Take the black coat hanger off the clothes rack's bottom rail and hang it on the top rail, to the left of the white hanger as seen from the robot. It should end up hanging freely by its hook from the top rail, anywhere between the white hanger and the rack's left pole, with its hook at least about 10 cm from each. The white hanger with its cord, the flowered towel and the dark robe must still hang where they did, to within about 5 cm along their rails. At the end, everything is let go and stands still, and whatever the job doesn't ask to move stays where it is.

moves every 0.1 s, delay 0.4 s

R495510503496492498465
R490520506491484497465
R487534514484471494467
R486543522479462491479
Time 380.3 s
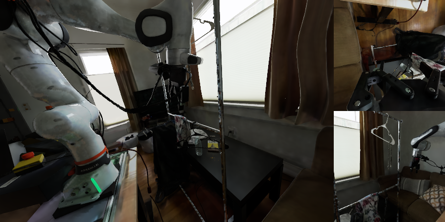C513 R506521355482596523471473592089e400427335

R489546527477456490489
R491545529476454489500
R496543529476453489500
R500541529476452490500
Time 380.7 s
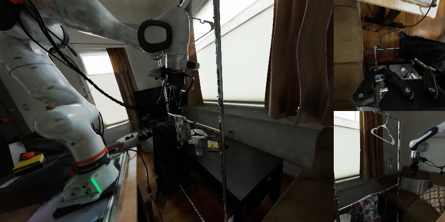C513 R503527357482598510456482588060e400427336

R504539530477453491500
R508538532477453491500
R511537534477453491500
R513536537476454491500
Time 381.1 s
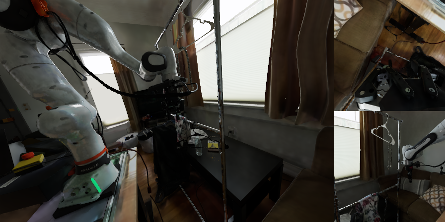C513 R501540367495598479420509560054e401427340

R515535540477455491500
R516535542477455491500
R518534544477456491500
R520534545477456491500
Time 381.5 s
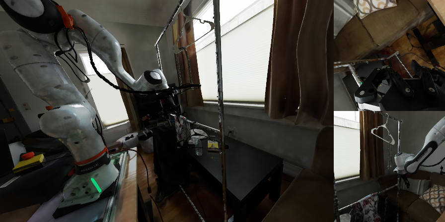C513 R502551376521588458404527510054e407427346

R522533548477456491500
R525531550477456491500
R527530550476457490500
R527530551476457489500
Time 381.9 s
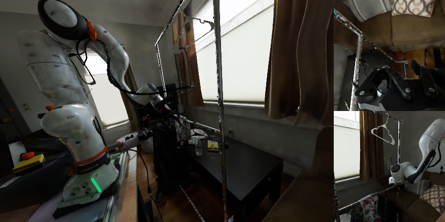C513 R506561388551573454415532457054e416429355

R526528550477459489500
R524527548479462490500
R521522540483469492500
R519517533485474493500
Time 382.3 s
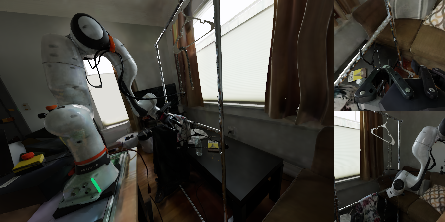C513 R511570401576557469449522417054e427434364

R515509521490484495500
R512503513494491496500
R508498508497496497500
R507496506498497497500
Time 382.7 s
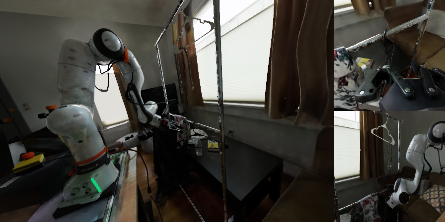C513 R516579413588546491486507401054e435441372

R506495504498498498500
R506496503499498498500
R505497502
R503498501
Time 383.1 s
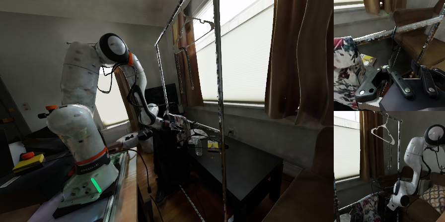C513 R517581417590544497496501400054e438444375

hold
hold
hold
hold
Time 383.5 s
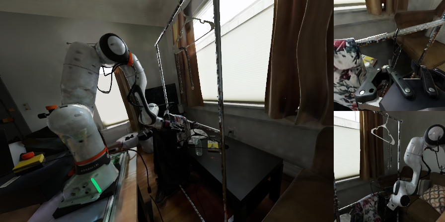C513 R519580417590543498498501400054e438444375

R512509500
R524518501
R527522501
R532529501
R535532501
R531529501
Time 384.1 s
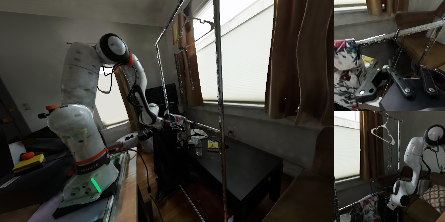C513 R520580418591542499498500400054e439445375

R531527501502502502500
R528524501502502502500
R525520501503502502500
R519516501503501503500
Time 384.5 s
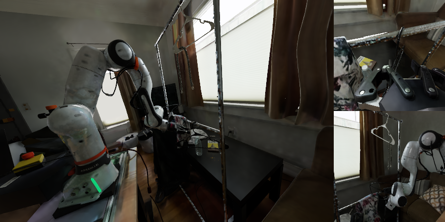C513 R529586418591541499499498400054e445450378

R515514500503501503500
R513512500503501503500
R511511500503501503500
R510510500503501504500
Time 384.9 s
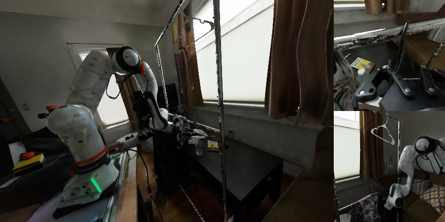C513 R537591418592539497498498400054e450457380

R510510499503501504500
R510510499503501504500
R510510499502501504500
R507509499502500504500
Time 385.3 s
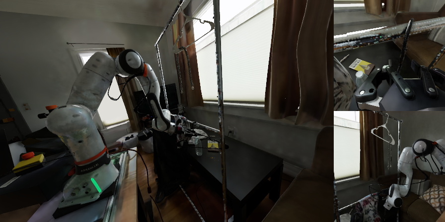C513 R541593418592539497498498400054e453459381

R504507499502500503500
R501506499502500503500
R500505499502501503500
R500504499502501503500
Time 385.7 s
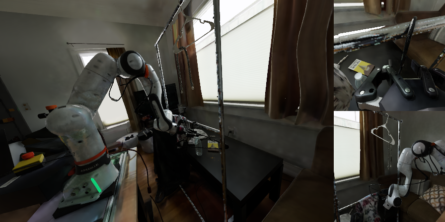C513 R544595418592539497497499400054e454461381

R500504499502501503500
R500503499502501503500
R500503499502501502500
R499501501
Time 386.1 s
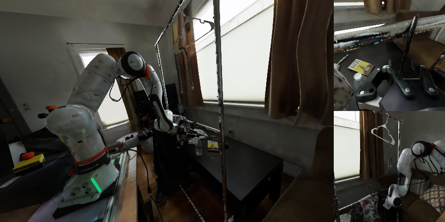C513 R544596418592540498498499400054e455462381

R498501502
R498500502
hold
hold
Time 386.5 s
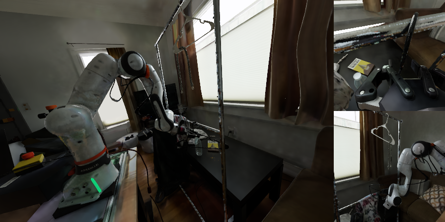C513 R545596418591542497497500400054e455462380

hold
hold
R500500499500500500460
R500500499500500500460
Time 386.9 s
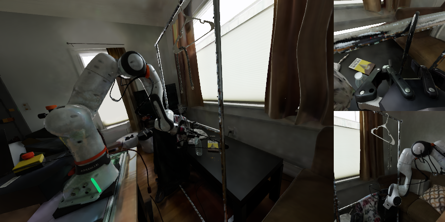C513 R545596418591542498497500400054e455462380

R500500499500500500460
R500500499500500500460
R500500499500500500470
R499500500500500500481
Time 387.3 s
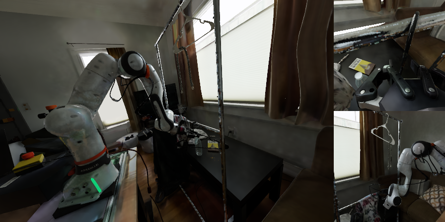C513 R545596418591542498497501400046e456462380

R499500500500500500491
R499500500500500500494
R499500500500500500494
R499500500500500500494
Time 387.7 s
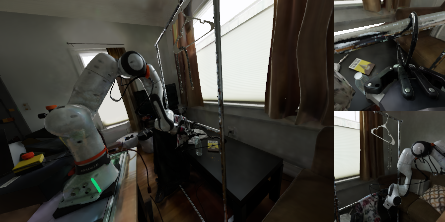C513 R545596418591542497497501400008e456462380

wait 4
R499489500
R499478500
R499467500
R499456499
R498462497
R497471494
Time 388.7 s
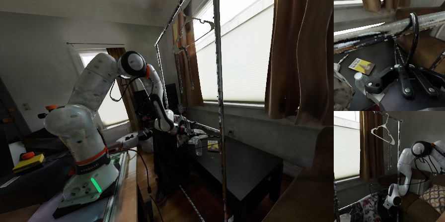C513 R545596418591542498497501400006e455461380

R496482492497501501494
R496490492497501501494
R497492493497501501494
R498492493497501501494
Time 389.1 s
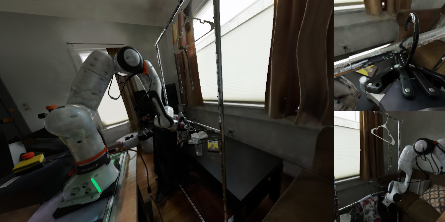C513 R545589420591542499498503400006e453457378

R499492495
R499493496
R500495498
R500498499
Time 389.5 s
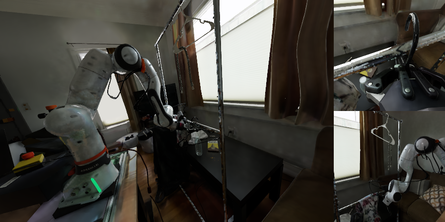C513 R545587419591542499497502400006e452455377

hold
R500502500
R501502500
R501502501
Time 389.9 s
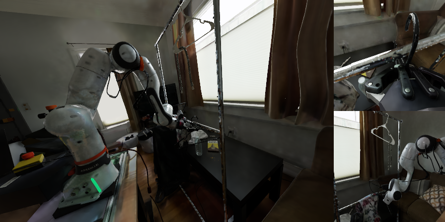C513 R544585418591542497497500400006e450454376

R501502501
R501502501
R501502501
R501502501
R501502501
R487501502
R473500503
R459496504
R450489504
R448481503501500497494
R449475503501500496495
R449472503502500496495
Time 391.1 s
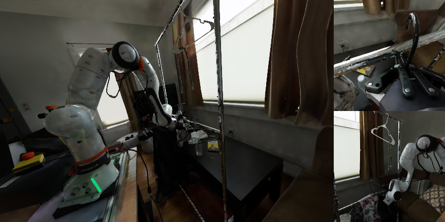C513 R541586418590544497497499400006e449453376

R450471504502501496494
R462475502502501496494
R462475502501500496494
R461475502501500496495
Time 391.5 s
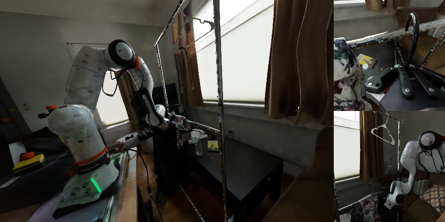C513 R527586420589545497498499400006e444449377

R456474503501501496494
R465476503501500496495
R463475504501500495495
R462475503501500495494
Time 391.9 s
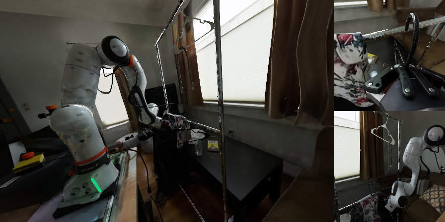C513 R515582422589545498498499400006e437444377

R457474504501500496494
R466476503500500496495
R465474503500499496495
R465472503500499495495
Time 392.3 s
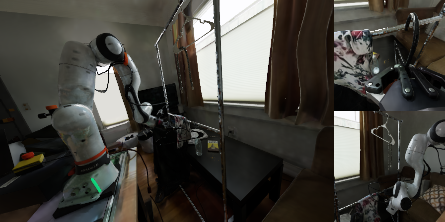C513 R504578423589545497497500400006e430441376

R460471504500499496495
R468473503499499495495
R465461507499498495494
R462449509499498495495
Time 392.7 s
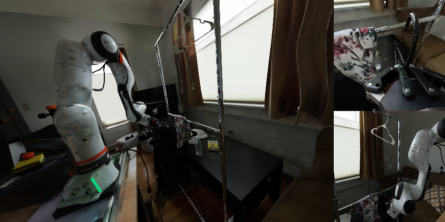C513 R492575425589546497497501400006e424438375

R467432513500497496494
R472419515500495495495
R482411514501494496494
R488410512501493497495
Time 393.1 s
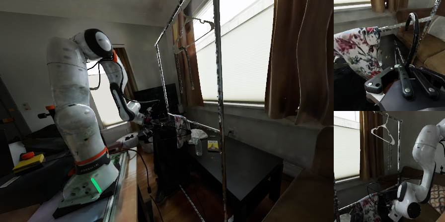C513 R481570427589546498497500400006e416434371

R494410512501493497495
R497412512500492497495
R501416514500492498495
R506419516500492498495
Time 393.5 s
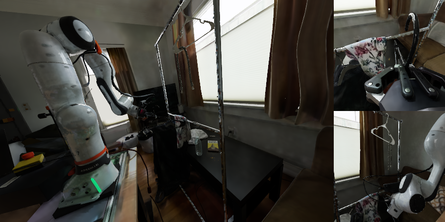C513 R473550434590544500500500400006e403429359

R512421519500492499495
R517423522500492499495
R521425525500491499495
R523427526499491500495
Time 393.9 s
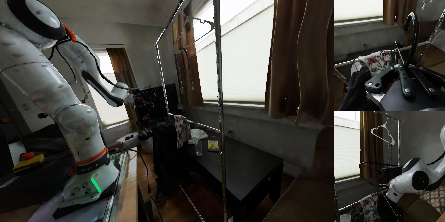C513 R472526439590543507508501400006e391427342

R525428527499491500495
R526429528499491500495
R526429529499492500495
R526430530499492500495
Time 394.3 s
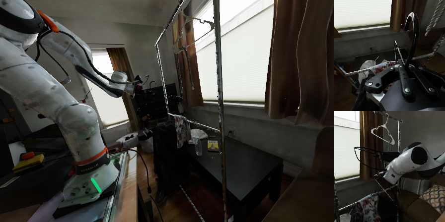C513 R477503446589542515516501401006e386428332

R526430529499492500494
R526431530499492500495
R525432529498493501495
R524432529498494501494
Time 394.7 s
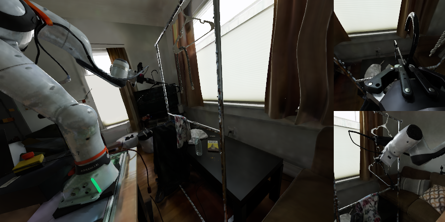C513 R484482453588542523525501403006e387429330

R522431528498495501495
R521430526498496501495
R519429522498498501495
R518429519
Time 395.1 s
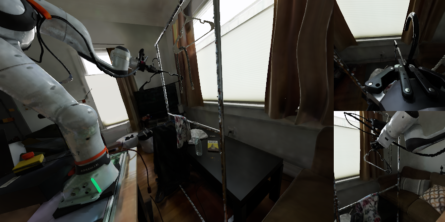C513 R491459458586541530532502405006e389428331

R515428516
R514428515497501501495
R514428515497501502495
R515428515497501502494
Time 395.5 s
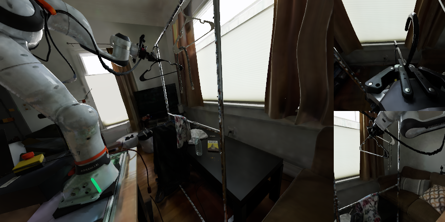C513 R495437463585540535537502407006e393427334

R516428515497501502495
R516428516498501502495
R514452516498501503495
R511475516498501503495
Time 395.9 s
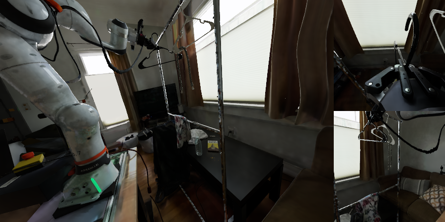C513 R498413464585540535538502407006e397427339

R508495515498501503495
R506504512497501503495
R504506509498501503495
R502505506498501503495
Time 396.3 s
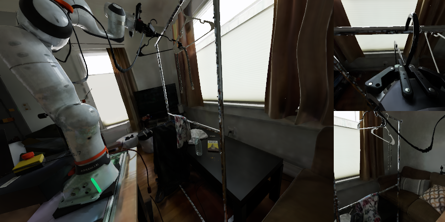C513 R500393465585539535537502407006e402427347

R501503505
R501501503
hold
hold
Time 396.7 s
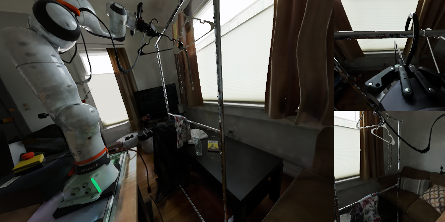C513 R502392467585541534537501407006e405427351

hold
hold
hold
hold
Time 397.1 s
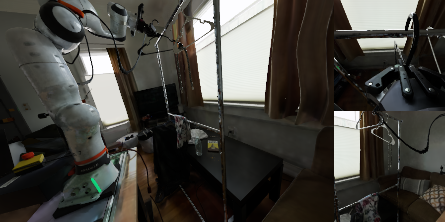C513 R502392469584542533537501407006e406428353

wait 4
R513500504
R526500509
R539501514
R546500519
R542498519
R533503518
R523507514502499498495
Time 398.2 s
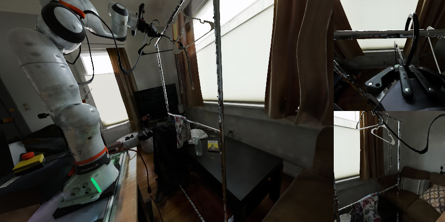C513 R505393469584543533536500407006e407428355

R516509511502498498495
R510505507502499498495
R506506503
R504508501
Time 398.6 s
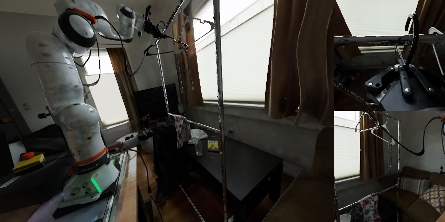C513 R515396472584544532536500407006e413430361

R503510500
R503511499
R502511497
R500510495
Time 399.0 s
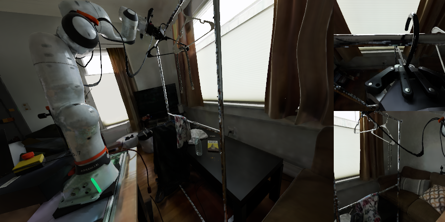C513 R517398475584544532536499407006e414431363

R500508494502500498495
R500505494502500498495
R500502493502501498495
R500501494502501498495
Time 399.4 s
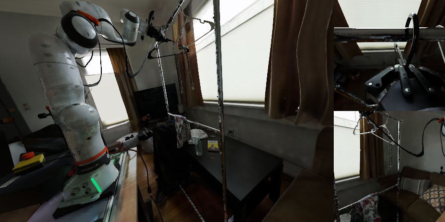C513 R517401476583544533537499407006e414431362

R501500495503501498495
R501500495503501498495
R501500495
R501501496
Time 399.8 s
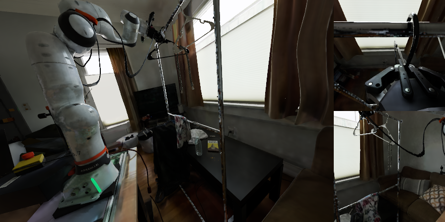C513 R517403476583545533538499407006e413430361

R500501498
hold
hold
hold
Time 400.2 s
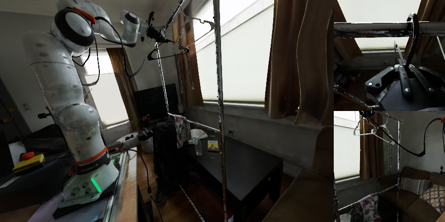C513 R517403475584543534537501407006e412430359

hold
R499500501499500500535
R499500501499500500535
R499500501499500500533
